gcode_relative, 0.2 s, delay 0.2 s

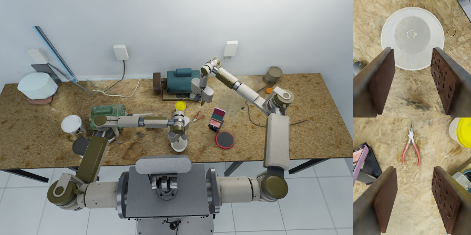R 578 -196 201, 1 0 -100, 74 67 0, 34. L 355 -51 149, 1 0 -100, -72 69 0, 35. Camera -100 -39 1272, 47 0 -88, -3 -100 -2

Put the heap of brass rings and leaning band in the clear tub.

T1 G91 G1 X0.0 Y0.0 Z0.0 A0.0 B0.0 C0.0 S34.6
T2 G91 G1 X7.8 Y32.0 Z-19.1 A-0.6 B-0.1 C-2.5 S34.3
